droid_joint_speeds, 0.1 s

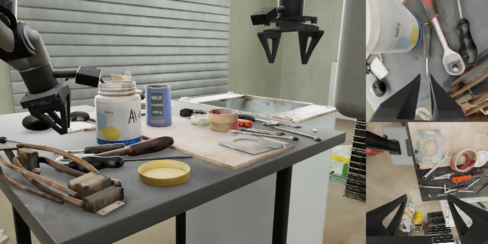R joints -54 73 -76 -142 -7 58 -57, 298 -176 202, -1 0 -100, 100 2 -1, 89. L joints -48 43 -65 -48 -20 -39 -35, 466 300 70, 14 -35 -93, -85 44 -29, 20. Camera -194 450 221, 81 -55 -22, -56 -83 0

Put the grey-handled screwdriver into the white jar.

[0.00, 0.00, 0.00, 0.00, 0.00, 0.00, 0.00, 0.02, 0.11, -0.13, 0.26, 0.26, -0.15, -0.24, 0.01, 0.76]
